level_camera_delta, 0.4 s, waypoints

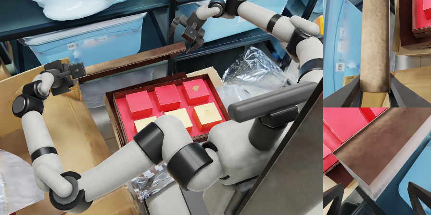R 62 909 867, -53 81 -25, -83 -43 36, 84. L -291 885 705, 38 66 65, 27 59 -76, 30. Camera 1082, 0 84 55, 100 0 0

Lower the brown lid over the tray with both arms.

R487507485501500499502 L500500500500500500470
